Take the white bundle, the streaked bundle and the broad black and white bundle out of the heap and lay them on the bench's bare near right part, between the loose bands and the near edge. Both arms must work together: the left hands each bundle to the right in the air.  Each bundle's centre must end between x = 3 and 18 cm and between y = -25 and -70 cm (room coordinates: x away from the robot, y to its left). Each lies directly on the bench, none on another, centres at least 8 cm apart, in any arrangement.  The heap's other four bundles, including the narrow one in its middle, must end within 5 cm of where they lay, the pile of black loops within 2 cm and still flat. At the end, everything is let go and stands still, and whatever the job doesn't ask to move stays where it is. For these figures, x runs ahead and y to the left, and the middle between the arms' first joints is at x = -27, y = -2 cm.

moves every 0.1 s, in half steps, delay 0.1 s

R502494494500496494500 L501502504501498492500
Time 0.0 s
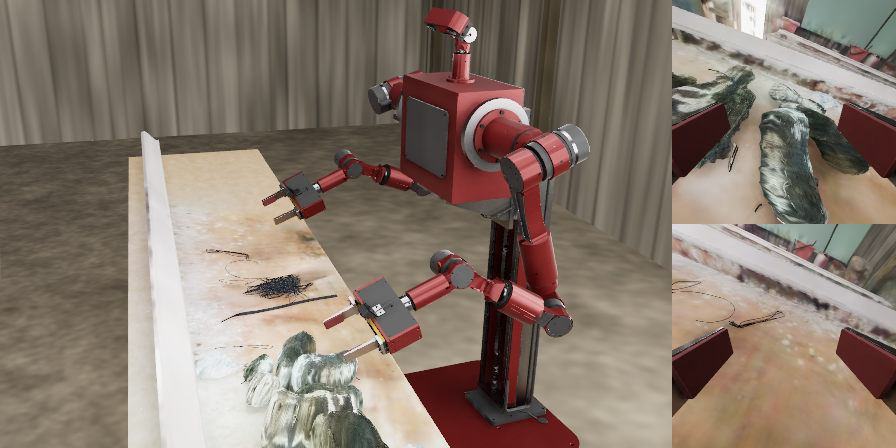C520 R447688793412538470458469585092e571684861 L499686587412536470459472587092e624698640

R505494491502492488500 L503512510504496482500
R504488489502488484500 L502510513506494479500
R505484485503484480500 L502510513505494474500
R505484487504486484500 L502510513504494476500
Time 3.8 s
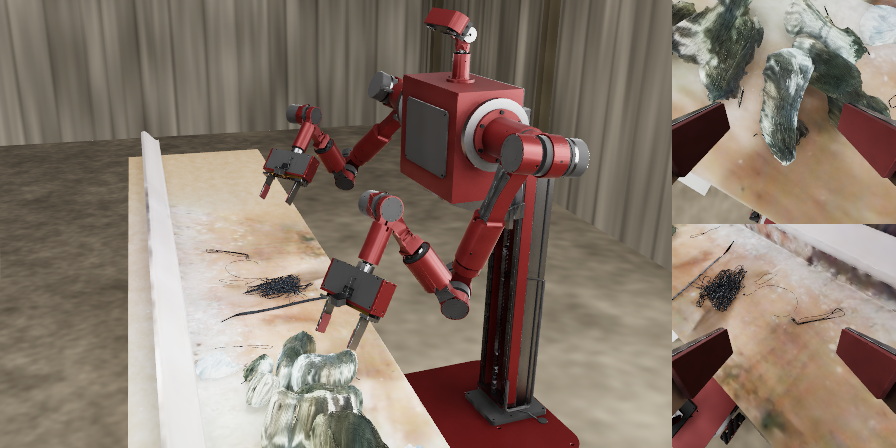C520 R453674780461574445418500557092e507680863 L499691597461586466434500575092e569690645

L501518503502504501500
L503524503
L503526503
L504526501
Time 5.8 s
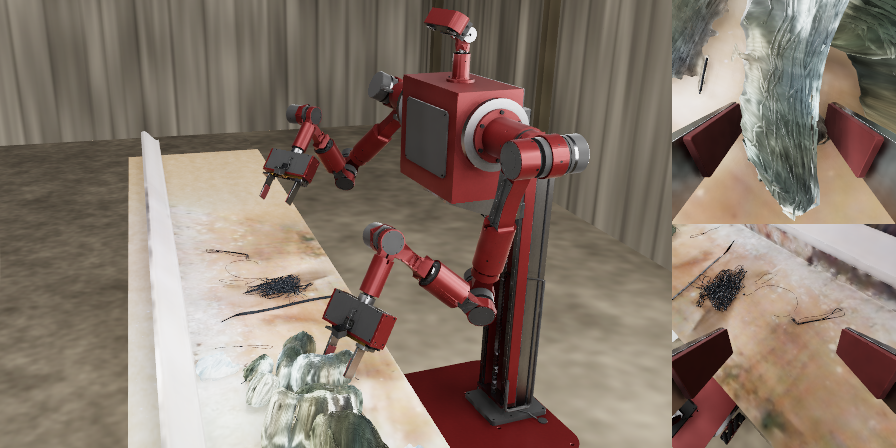C520 R453674780461574445418500557092e507680863 L499710598460586468436499576068e584695647

L500486500
L500474500
L500452500
L498432499
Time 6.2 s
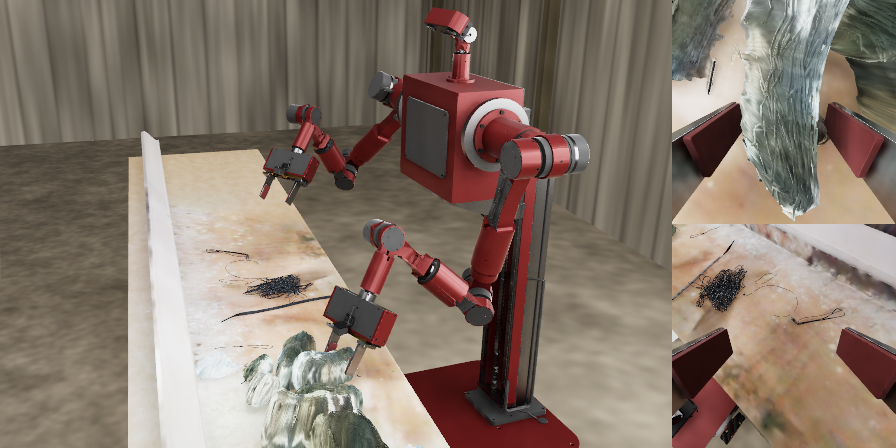C520 R453674780461574445418500557092e507680863 L500706598461586468436499577068e581694646

L498424499
L500426500
L498444499
L498464499
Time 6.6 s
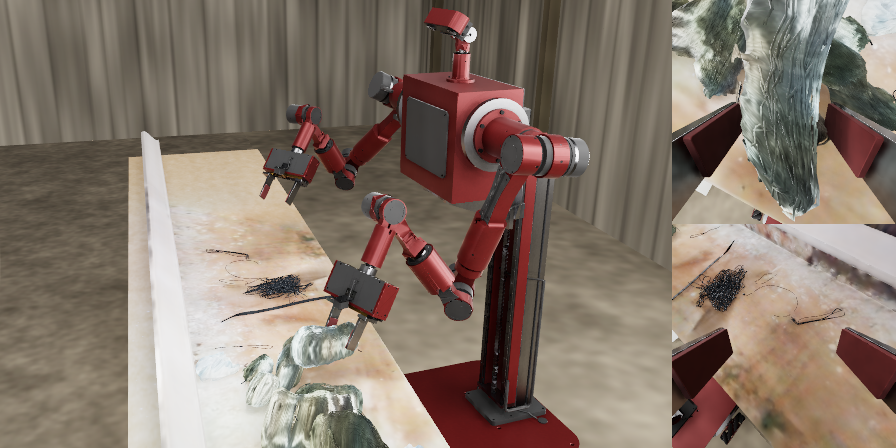C520 R453674780461574445418500557092e507680863 L500691598461586468436499577068e570690645

L498482499
L498494499
hold
hold
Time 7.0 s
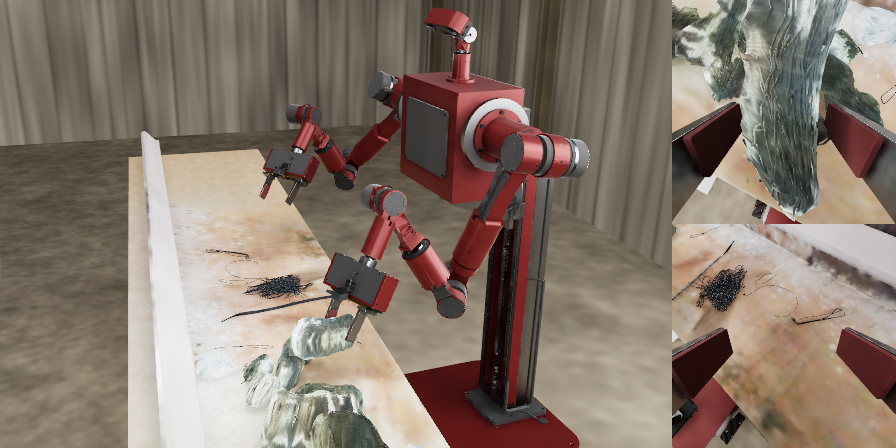C520 R453674780461574445418500557092e507680863 L500688598461586468436499577068e566689644

L494500504500502500490e498500499
L481498510498512499490e496498494
L465496521498524499490e492498487
L452494534498534499490e488496481
L441494545496544501490e485494476
L433494555494552500490e483494470
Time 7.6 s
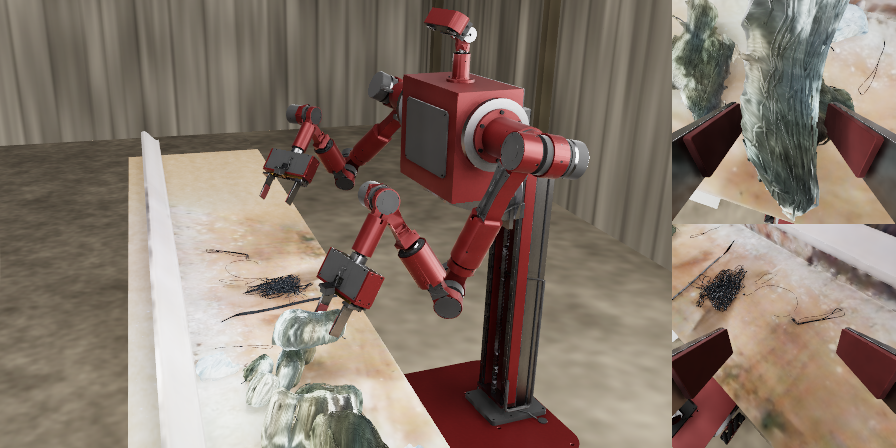C520 R453674780461574445418500557092e507680863 L491687605455586476453501588068e564688641

L431494567494560498490e477490464
L433494578494564498490e476488461
L440496585494566498490e474486459
L451500589496570499490e475484457
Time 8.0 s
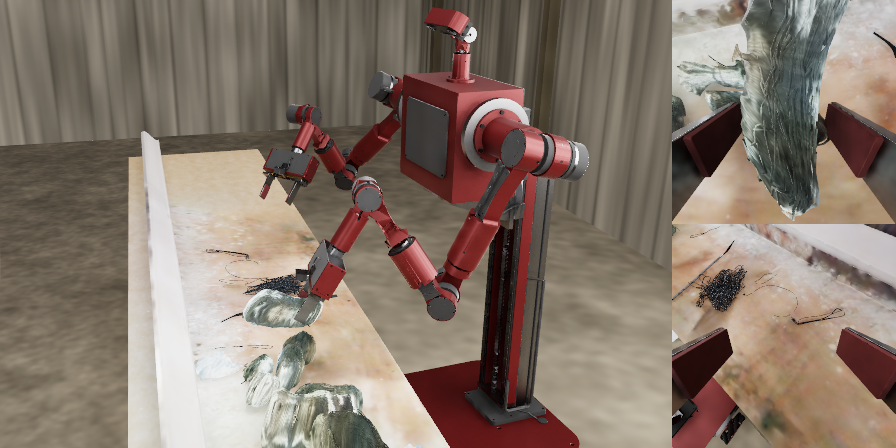C520 R453674780461574445418500557092e507680863 L477686620449586494498506600068e559686634

L462500593496572499490e473482456
L475502593497570497490e473480456
L485504588499566497490e473478456
L499504580501562496490e475478457
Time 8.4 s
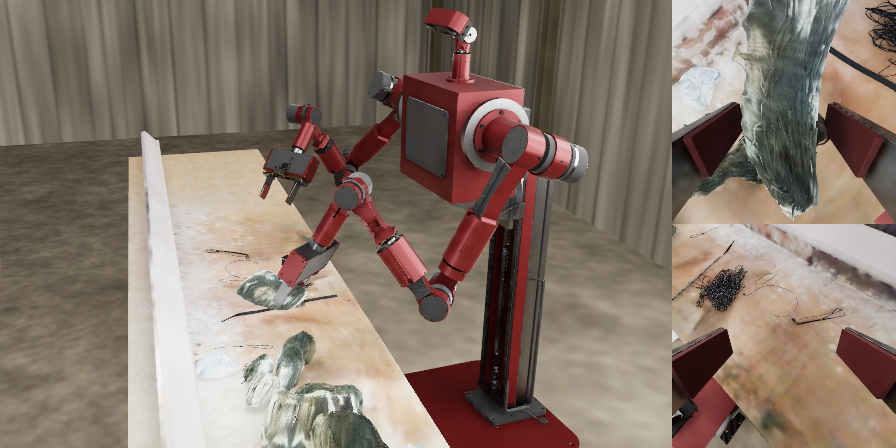C520 R453674780461574445418500557092e507680863 L470687641454587519550508586068e554682625

L510504574502560494490e477476458
L515504565503556497490e479478463
L520502556505550498490e483480466
L522502544506542496490e484480469
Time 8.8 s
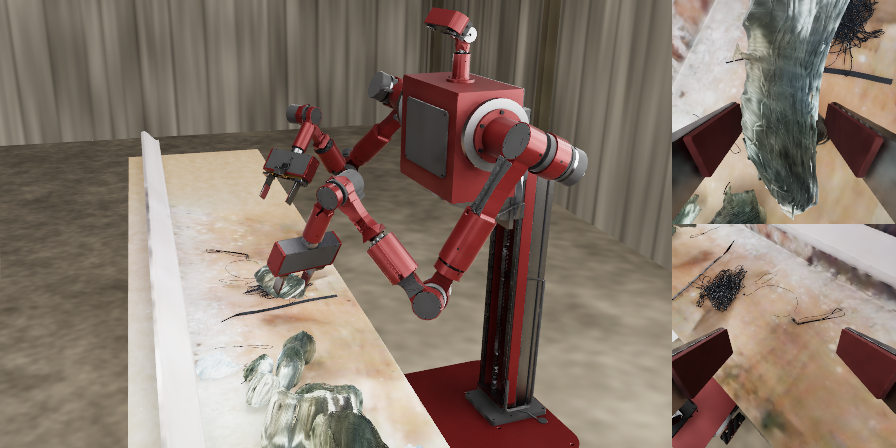C520 R453674780461574445418500557092e507680863 L472688656469587538583505556068e550677616

L522500538506534496490e486482474
L520498528505526498490e489484479
L515498518503520497490e491488484
L509500510501512498490e495492492
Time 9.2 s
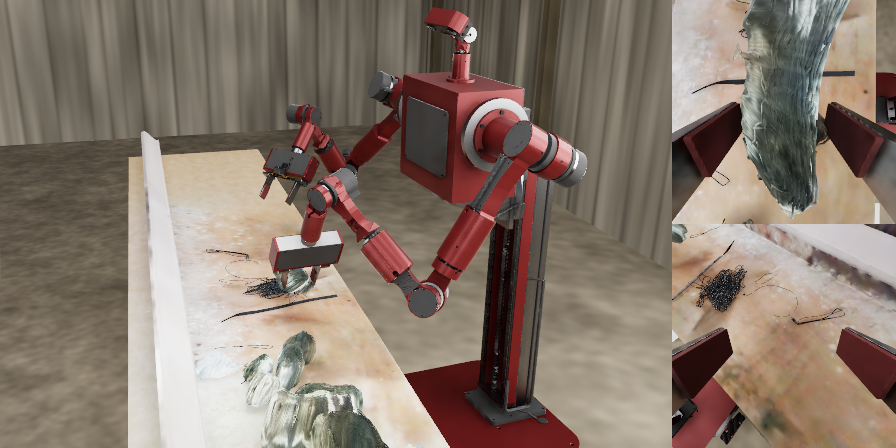C520 R453674780461574445418500557092e507680863 L476688664482586547594501534068e547674611

L503500503e499498497
hold
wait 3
R498502487498496499500e495504490
R494506445495486496500e478512460
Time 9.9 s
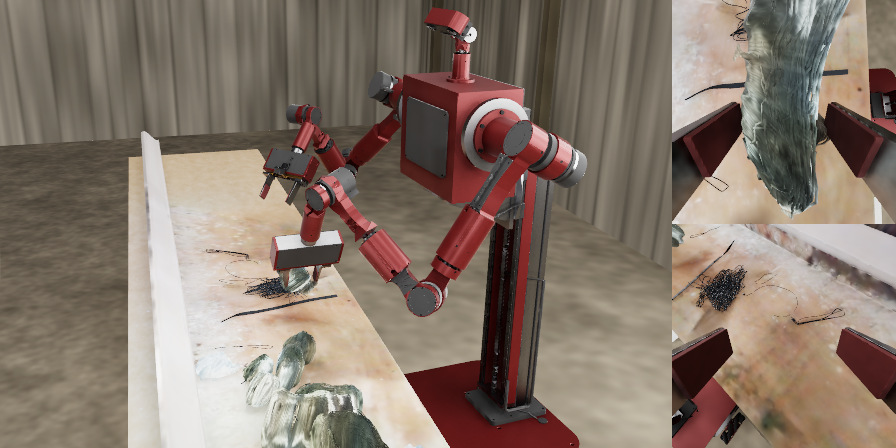C520 R453674780462574445418500557092e506680861 L477688665484586548595501531067e546673610

R493508389490474492500e452518421
R496504341486460491500e435516385
R510498302488448493500e422506357
R522490280491444497500e413488341
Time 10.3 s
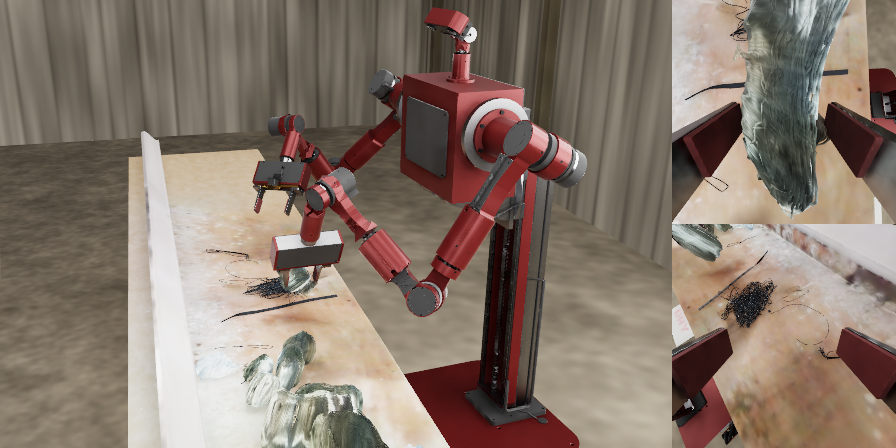C520 R452677753481572433407508535092e496682843 L477688665484586548595501531067e546673610

R542484271497438501500e413466330
R557484284504438508500e420448333
R564484312506444513500e439440350
R559490349510454514500e452436374
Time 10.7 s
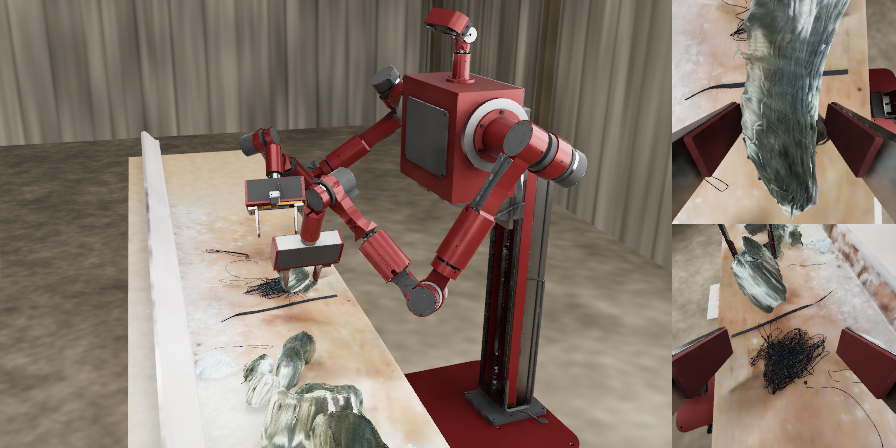C520 R462675707511572431401506491092e480675810 L477688665484586548595501531067e546673610

R547494394509466512500e468446406
R530496441505480508500e484466445
R512498479503492503500e492486480
R501498496
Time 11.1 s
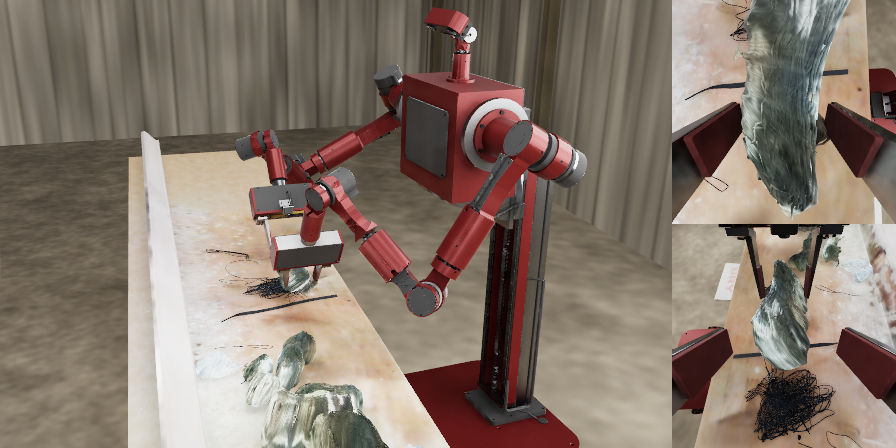C520 R470673687519576438405499470092e473666792 L477688665484586548595501531067e546673610

hold
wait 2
R500510494
R503520486
R503522486499502502500
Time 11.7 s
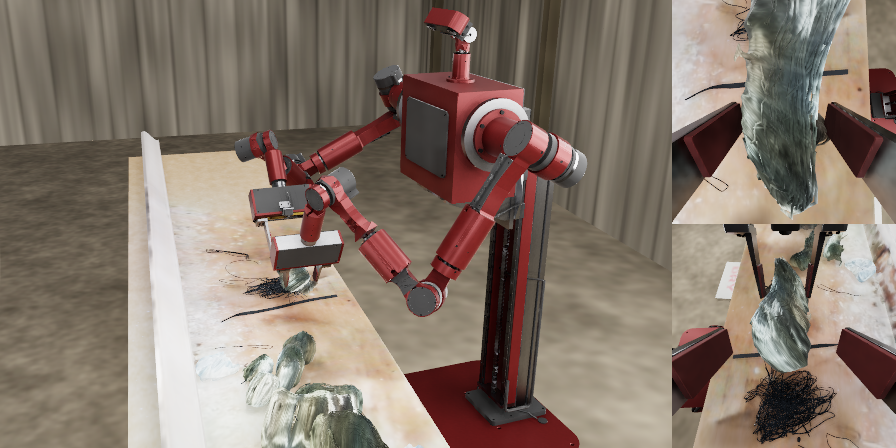C520 R470675687520576439405500469092e474666791 L477688665484586548595501531067e546673610

R504522489e526520488
R502512494e524518485
R506510489
R504514489
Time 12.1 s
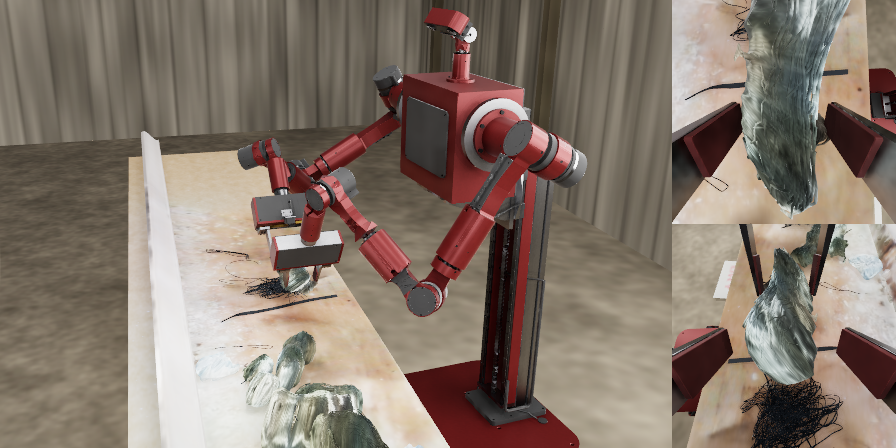C520 R471679684519576438405499470092e478669789 L477688665484586548595501531067e546673610

R504514489
R503512491
R503512491
R503510491e519510488
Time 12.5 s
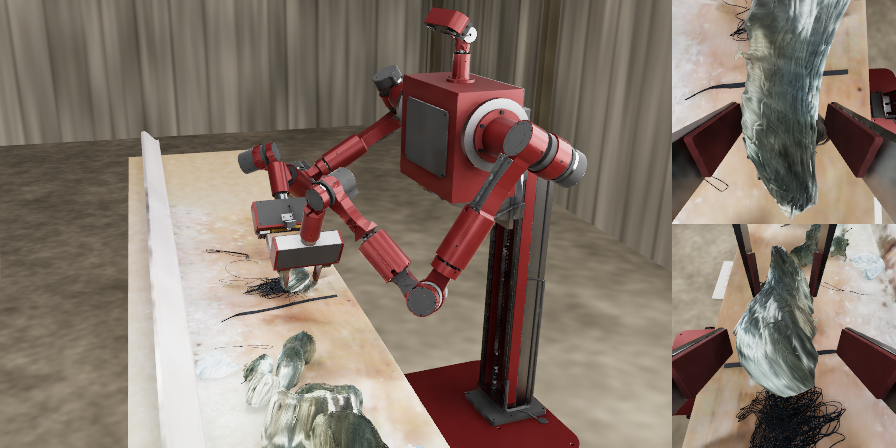C520 R471681682519576438405499470092e479670788 L477688665484586548595501531067e546673610

R502508494e519510488
R504508495
R502508494
R502506494
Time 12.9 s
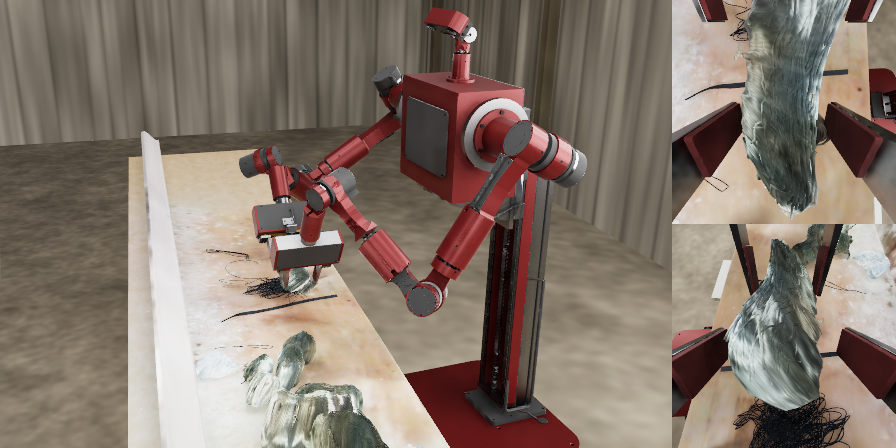C520 R472683681519576438405499470092e482671786 L477688665484586548595501531067e546673610

R502506494
R502506494
R501506496e513508492
R501506496e514508490
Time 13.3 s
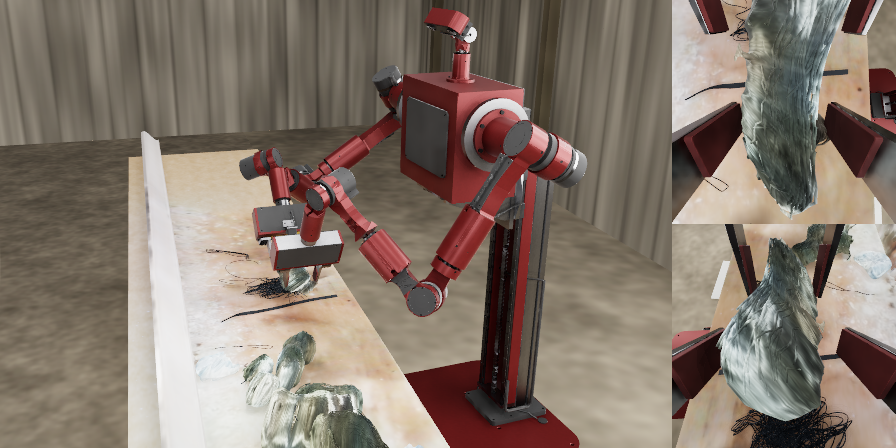C520 R472684680519576438405499470092e482672786 L477688665484586548595501531067e546673610

R501504496
R501504496
R501506496
R501504496
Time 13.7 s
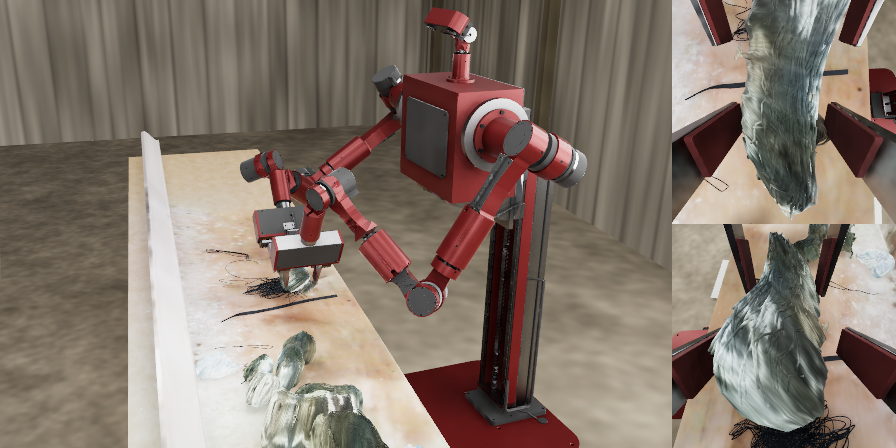C520 R473685679519576438405499470092e484673784 L477688665484586548595501531067e546673610

R501504496
R501506496
R501506496
R501504496e512506491
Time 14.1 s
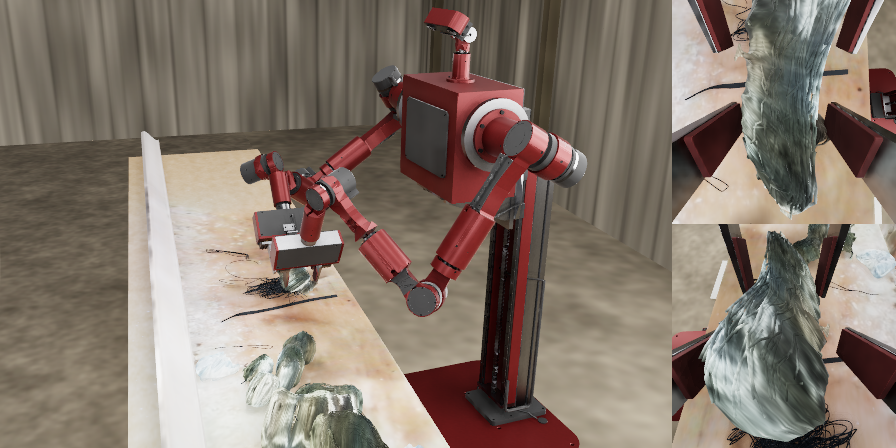C520 R473686678519576438405499470092e485673784 L477688665484586548595501531067e546673610

R501502498500500500460e512504491
R503502499499500497460
R500500500500500500460
R500500500500500500460
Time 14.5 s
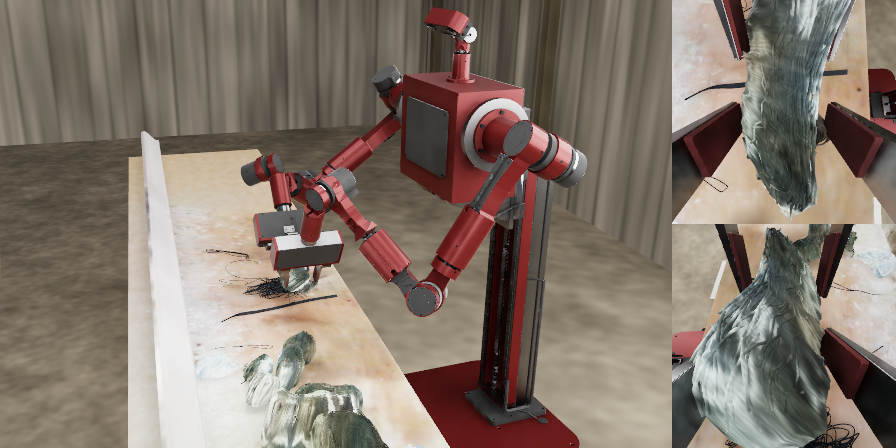C520 R473687677519576438405499470062e486674783 L477688665484586548595500531067e546673610

R500500500500500500460
R500500500500500500460
hold
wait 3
L500500500500500500526
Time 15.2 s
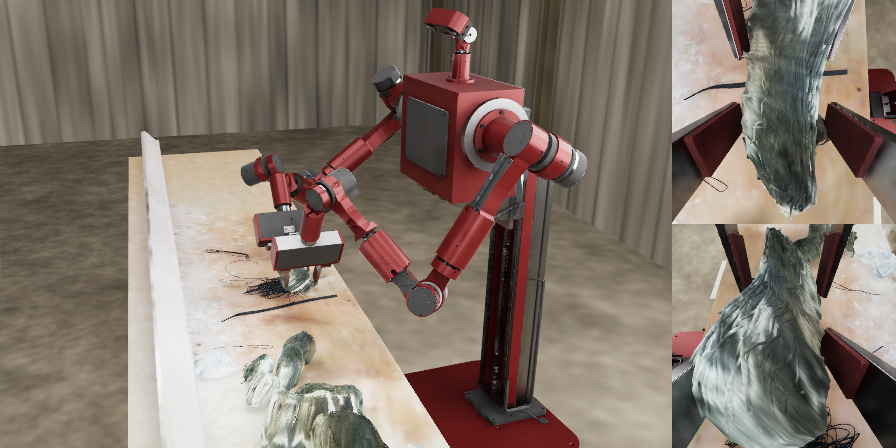C520 R473687677519576438405499470062e486674783 L477688665484586548595500531067e546673610

L500498500500500500526
L500500500500498500515
hold
hold
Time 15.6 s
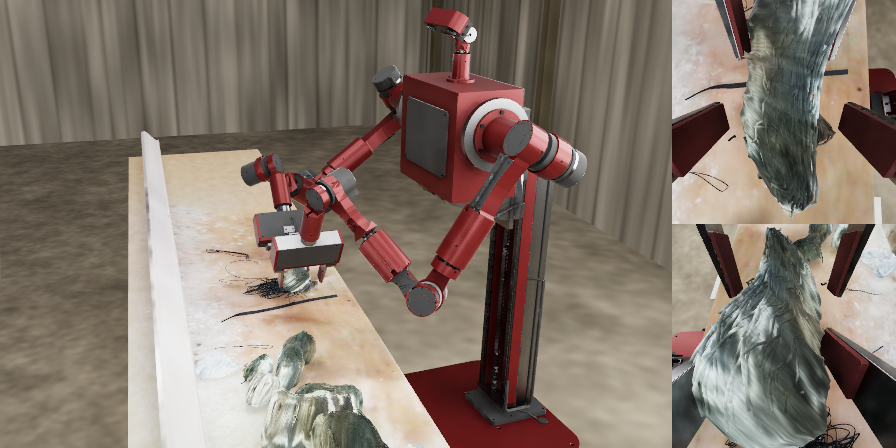C520 R473687678519576438405499470062e486674783 L477688665484587548595501531093e546673610

hold
L503484492
L505470485
L508448473
L512430462
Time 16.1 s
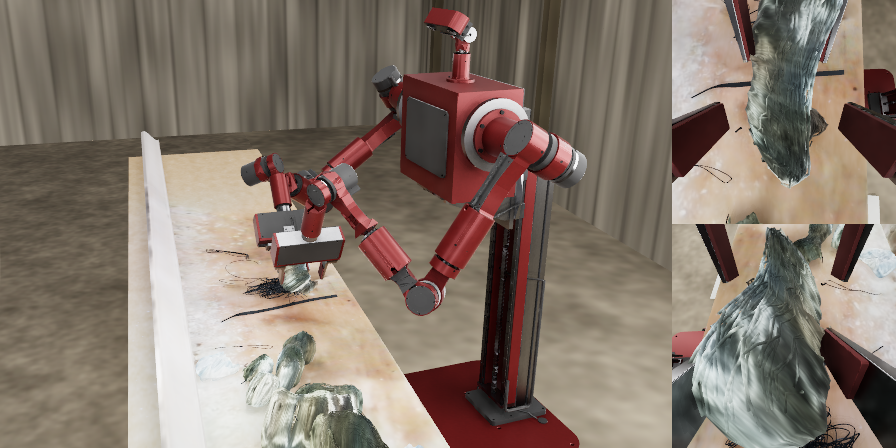C520 R473687678519576438405499470062e486674783 L478683662484587548595500531093e545671609

L512426455
L514428456
L510444465
L507462475
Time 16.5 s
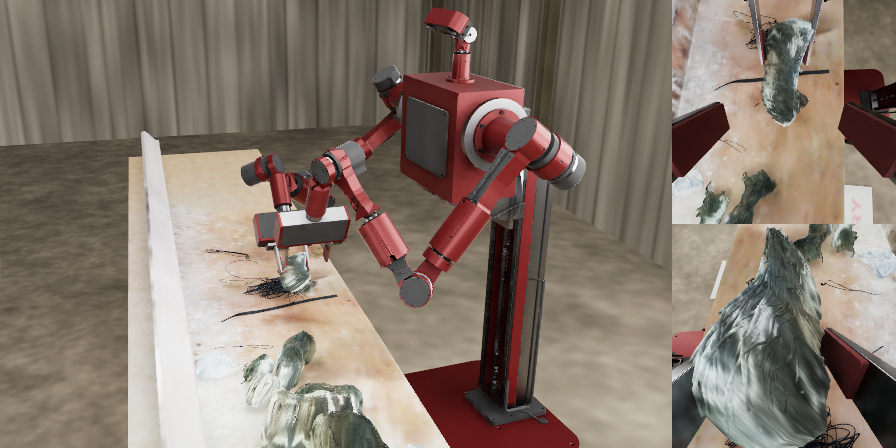C520 R473687678519576438405499470062e486674783 L481668654484586548595500531093e540665604

L502482488
L499496497
hold
hold
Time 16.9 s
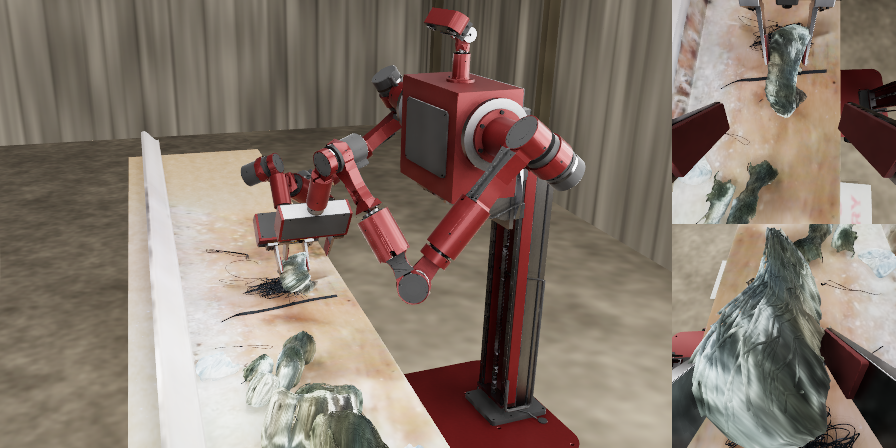C520 R473687678519576438405499470062e486674783 L481665651484586548595501531093e539662602

R497500503e501502503
R491496512497504497490e505508508
R484492522494508494490e513516517
R472492537491512490490e519524524
R460494552489516490490e524528532
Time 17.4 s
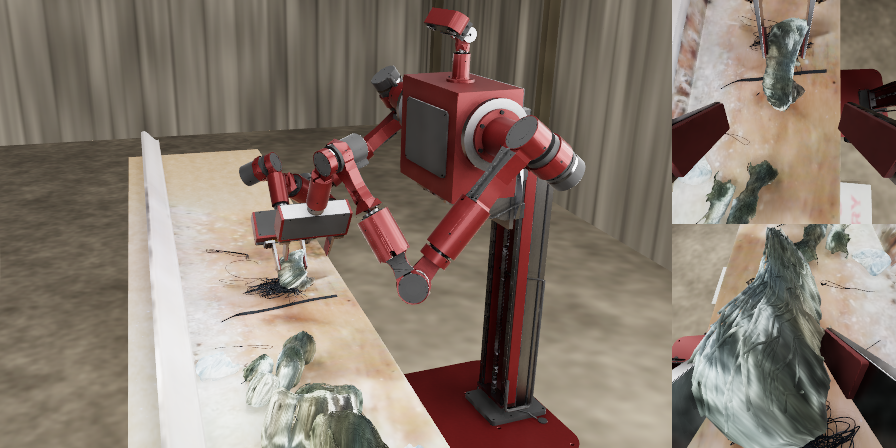C520 R471686681519573435404502473062e488676785 L481665651484586548595501531093e539662602

R449496571489520490490e530534541
R439500586488524487490e534534546
R434508606488528487490e540536555
R430514628491530490490e544536561
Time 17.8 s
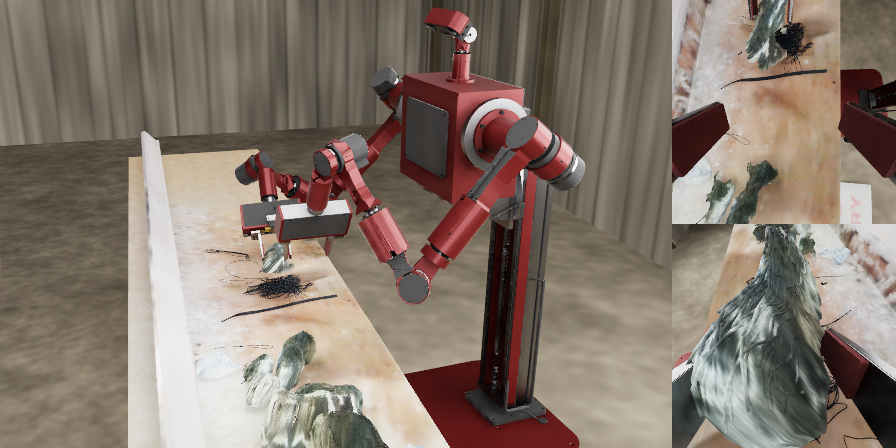C520 R459685697514565425401508489062e495683794 L481665651484586548595501531093e539662602

R430522647493534491490e547534564
R431530667495538492490e553534570
R435536687500540494490e554528575
R448540702503540497490e557524578
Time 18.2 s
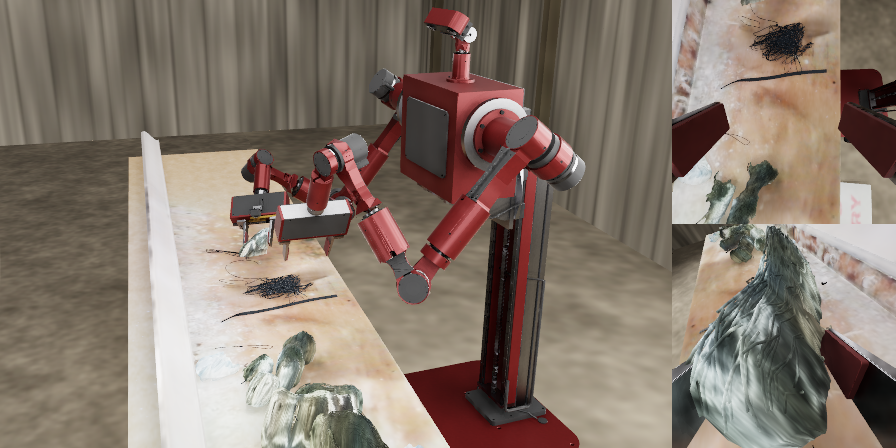C520 R443689730497561420402514515062e506690809 L481665651484586548595501531093e539662602

R462538710505540498490e561520579
R477538717510540497490e558514581
R491532718513538498490e559508579
R505524710515536499490e556504575
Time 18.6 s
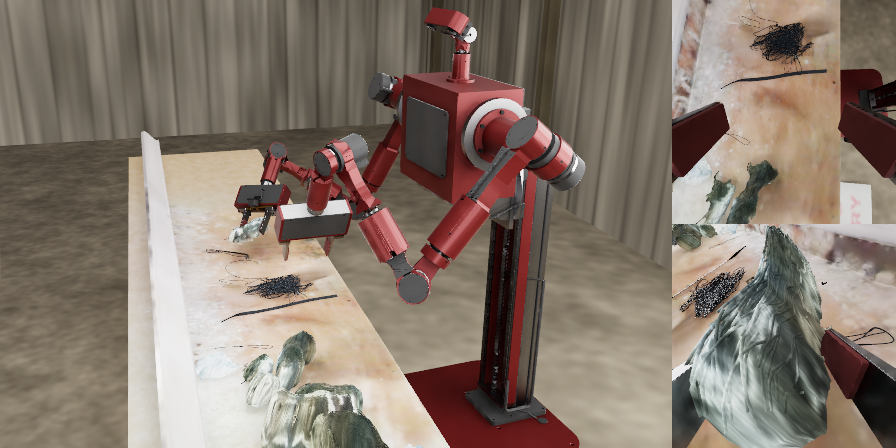C520 R435697776475564428411514544062e518694825 L481665651484586548595501531093e539662602

R515516699516534502490e555500571
R522506680516530502490e549496565
R528500659517526500490e541492557
R528496634516522502490e535492549
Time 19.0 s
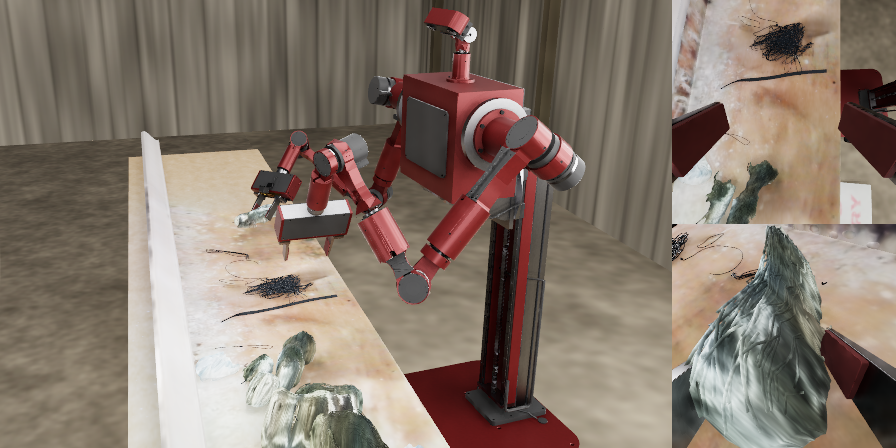C520 R439699817459572444424507565062e528694840 L481665651484586548595501531093e539662602

R525494607513518500490e530492541
R520494580509512499490e521492531
R512496543506506500490e511496517
R505500515e507500505
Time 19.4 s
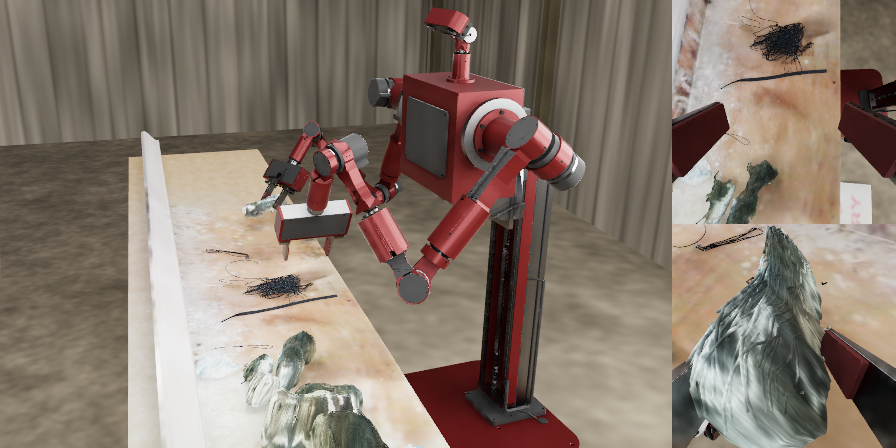C520 R443698837452576456433501574062e533692847 L481665651484586548595501531093e539662602

hold
hold
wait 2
R500504500
R500510500
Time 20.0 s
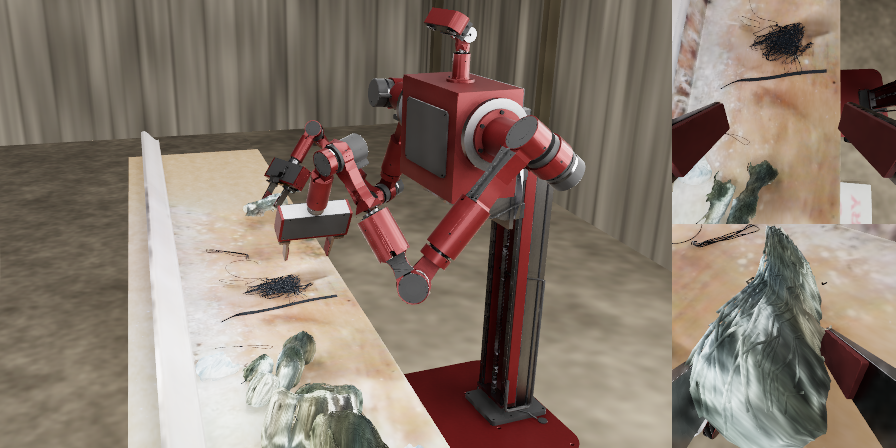C520 R444698839452576457433500574062e534692848 L481665651484586548595501531093e539662602

R500518500
R500522500
R500524500
R501524498
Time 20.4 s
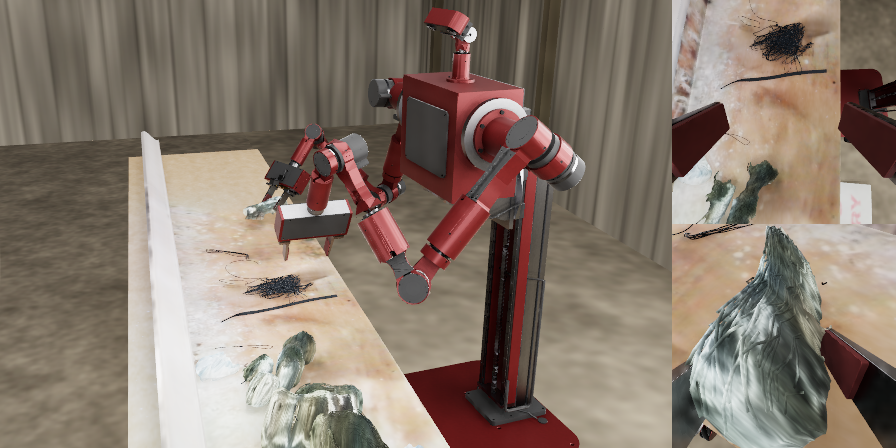C520 R443701839452576457433499574062e536693847 L481665651484586548595501531093e539662602

R501524498
R500524500
R500520500
R502514501
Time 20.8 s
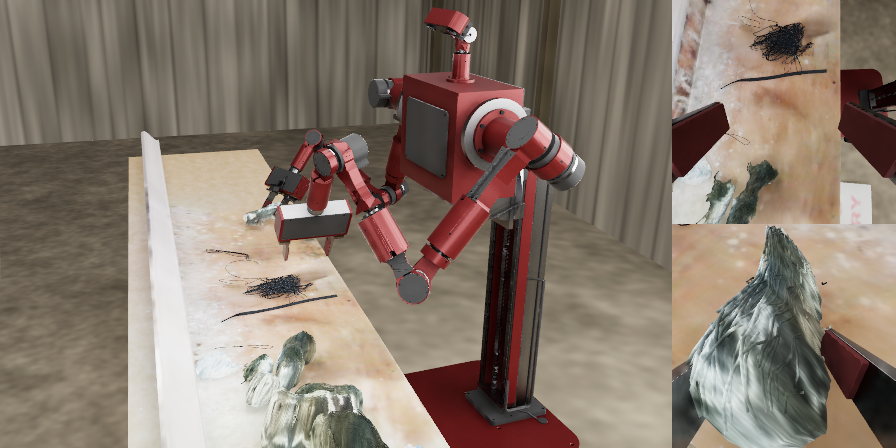C520 R443706839452576457433499574062e539694845 L481665651484586548595501531093e539662602

R500506500498500499532
R500502500498500499532
R500500500500500500519
hold
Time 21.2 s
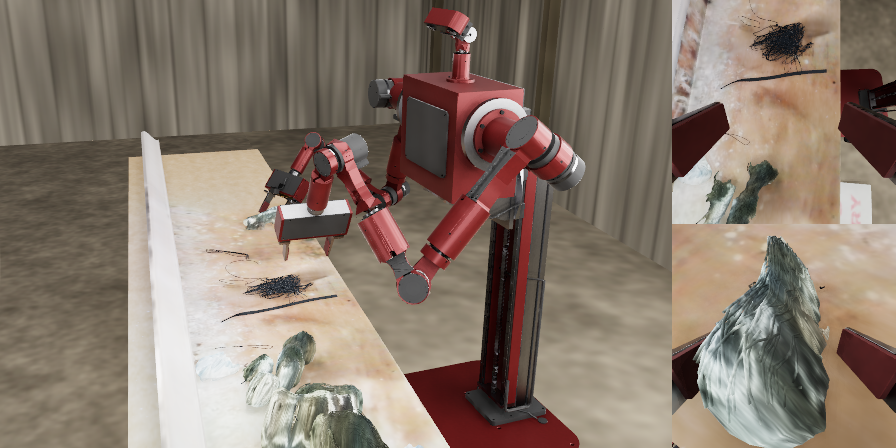C520 R443708839452576457433500574093e540694845 L481665651484586548595501531093e539662602

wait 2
R508484507
R518468515
R528446527
R536430534
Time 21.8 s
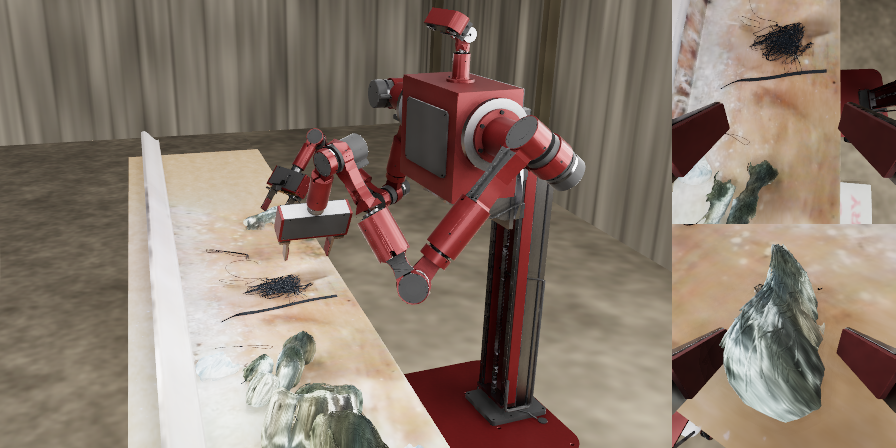C520 R446704841452576456433501574093e539693847 L481665651484586548595501531093e539662602

R535420534
R532416529
R523432523
R514452516
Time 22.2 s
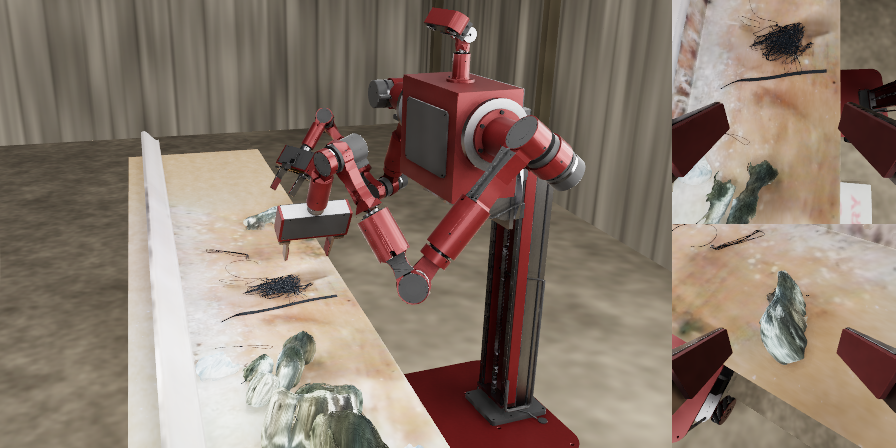C520 R454687848453577457433501574093e536689857 L481665651484586548595501531093e539662602

R508476507
R501494503
hold
hold
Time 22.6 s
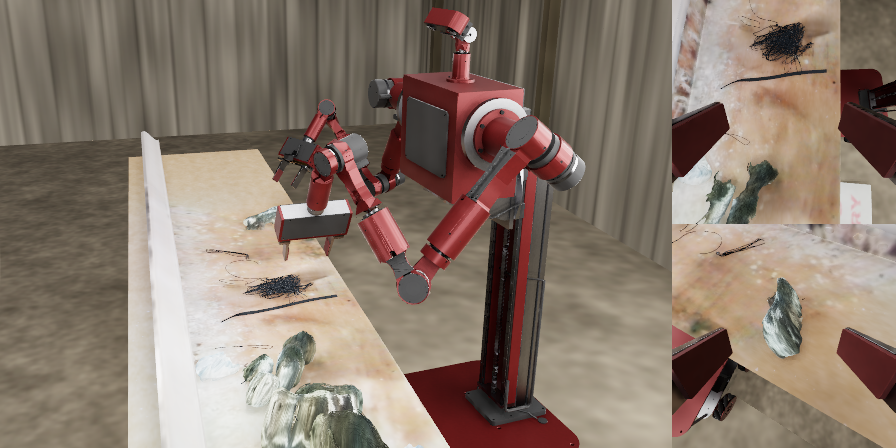C520 R455682849452577457433500574093e534687860 L481665651484586548595501531093e539662602

L496500494e499498497
L480506478e498496495
L463514455495498502500e496492492
L448522432490498503500e496486488
L442528413489498502500e493482485
